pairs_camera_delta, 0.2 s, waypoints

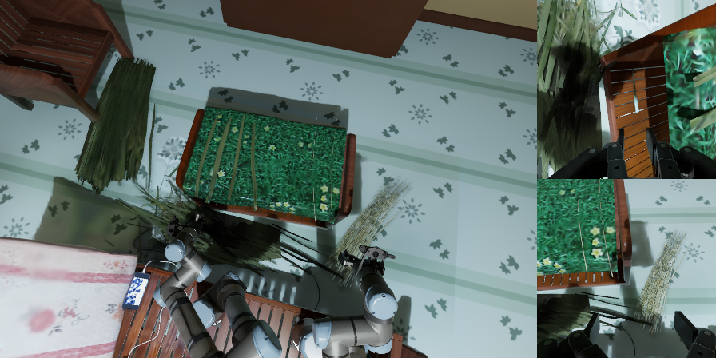R 329 281 1035, 10 -15 98, 97 23 -6, 88. L -317 195 1327, 10 -24 97, 24 -94 -26, 30. Camera 1696, 0 -31 -95

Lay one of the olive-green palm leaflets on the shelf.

L: position x=-21 y=-48 z=-18 rotation rx=-3.4 ry=-1.2 rz=+11.1 grip=+1
